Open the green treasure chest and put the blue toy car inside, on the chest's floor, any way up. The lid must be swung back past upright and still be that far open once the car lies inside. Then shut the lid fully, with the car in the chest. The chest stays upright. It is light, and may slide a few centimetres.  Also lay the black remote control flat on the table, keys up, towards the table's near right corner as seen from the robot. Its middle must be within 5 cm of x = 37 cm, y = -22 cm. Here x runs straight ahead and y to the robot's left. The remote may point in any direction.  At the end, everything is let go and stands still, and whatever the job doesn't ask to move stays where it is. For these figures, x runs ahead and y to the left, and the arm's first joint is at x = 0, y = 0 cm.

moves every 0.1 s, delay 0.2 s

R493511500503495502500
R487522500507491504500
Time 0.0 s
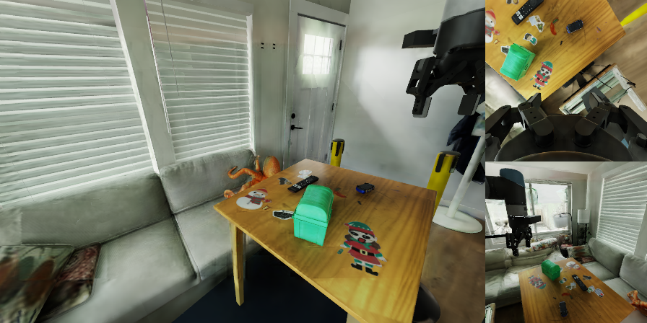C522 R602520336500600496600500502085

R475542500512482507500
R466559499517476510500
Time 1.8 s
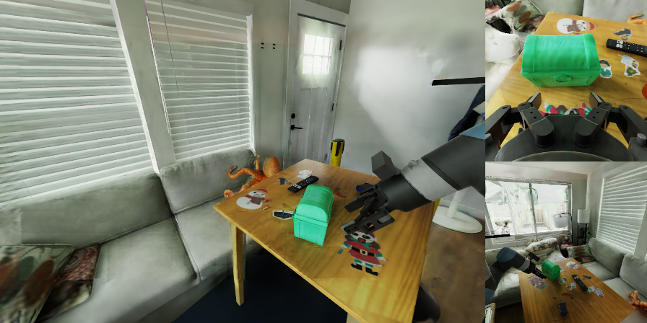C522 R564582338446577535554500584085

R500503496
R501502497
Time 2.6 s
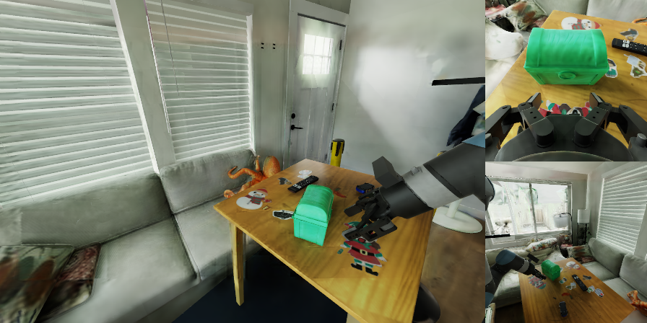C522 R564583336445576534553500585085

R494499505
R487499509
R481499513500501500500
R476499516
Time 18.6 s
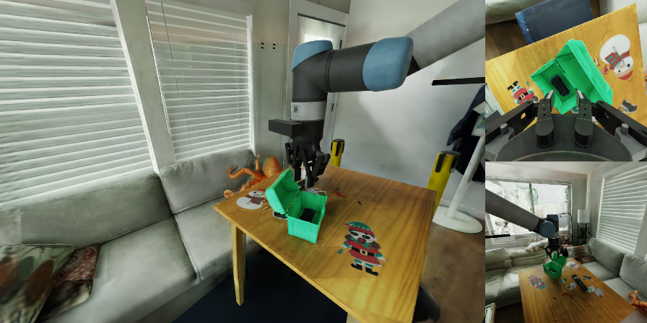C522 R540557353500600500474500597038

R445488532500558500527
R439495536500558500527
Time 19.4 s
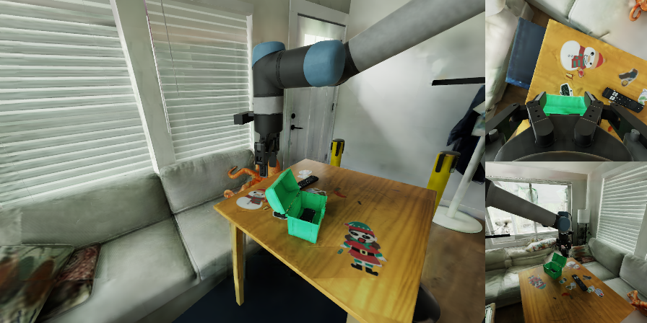C522 R520560366500600500550500586070

R519519487
R523496485
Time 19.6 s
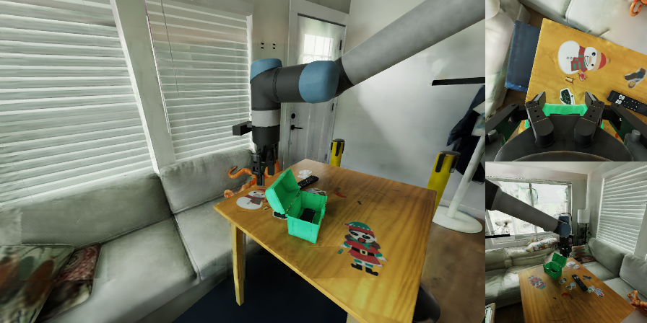C522 R520567365500600500553500585070

R526478484
R528467483
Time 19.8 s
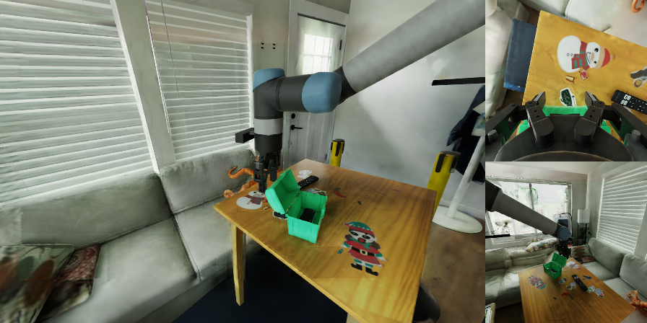C522 R522570364500600500553500585070

R532466481
R536468479
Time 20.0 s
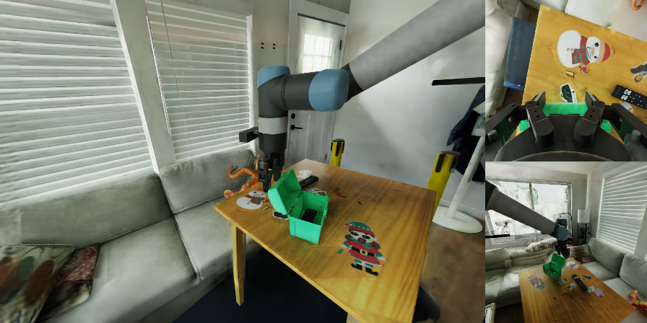C522 R525566362500600500553500585070

R540477476
R543486474
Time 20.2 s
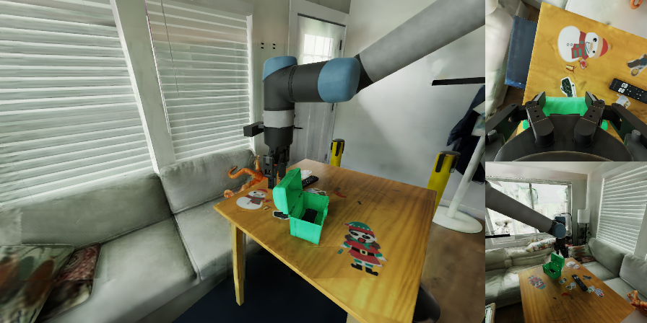C522 R529562360500600500553500585070

R542496474
R541503475
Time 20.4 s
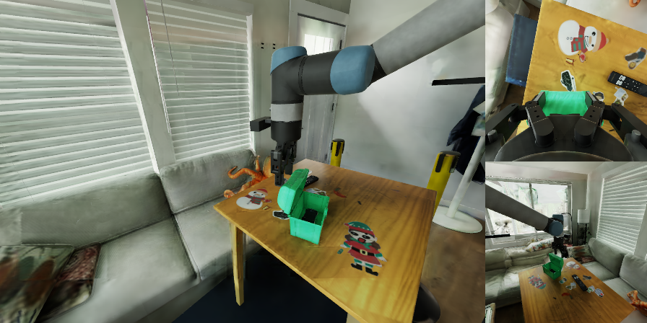C522 R532560357500600500553500585070

R531504481
R521504487
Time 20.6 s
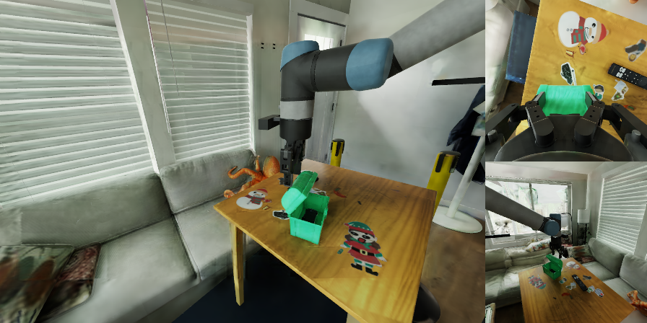C522 R538559353500600500553500585070

R512502493
R507501496
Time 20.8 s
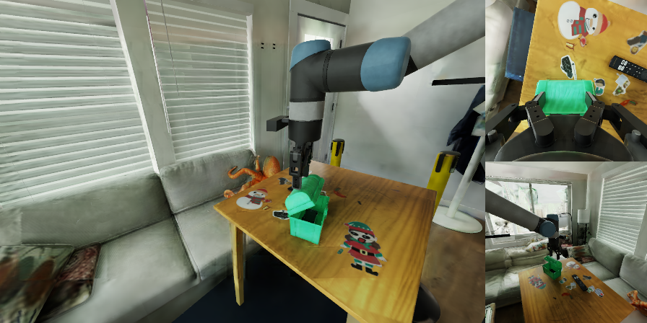C522 R542560351500600499553500585070

R504500498
R502499499
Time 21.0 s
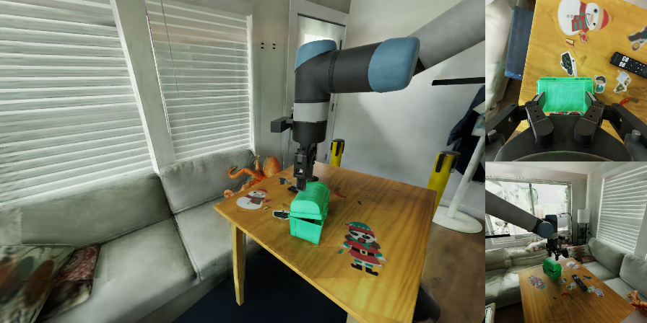C522 R543560350500600499553500585070

hold
hold
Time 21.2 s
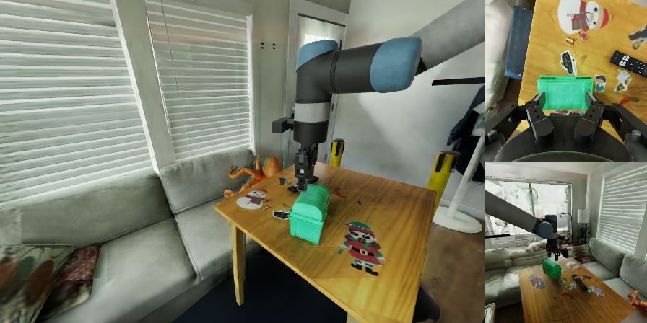C522 R543560350500600500553500585070

hold
hold
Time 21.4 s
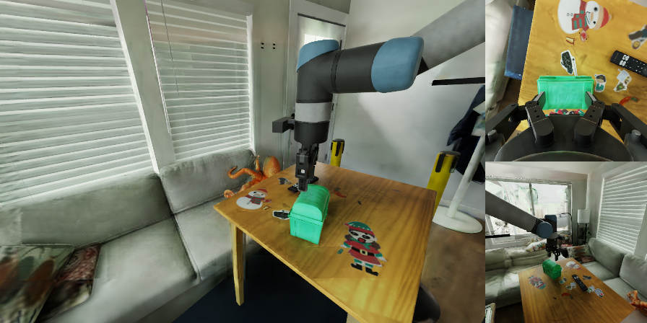C522 R543560350500600500553500585070

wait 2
R505500512500492500500
R509500524500485500500
R517501543500472500500
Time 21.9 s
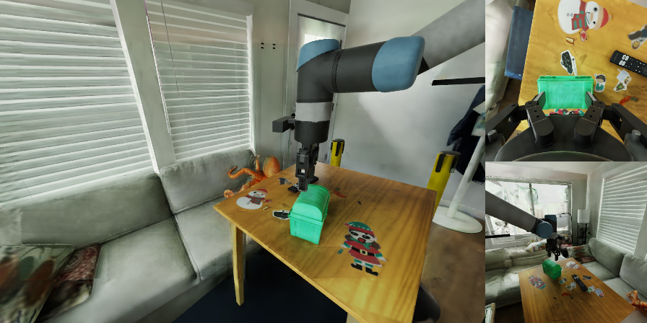C522 R543560350500600500553500585070

R523501560500461500500
R528504572500453500500
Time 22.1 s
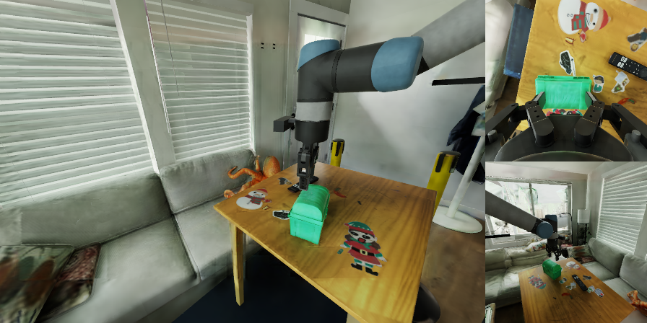C522 R545560353500600500547500588070

R531507579500447500500
R533513583500445500500
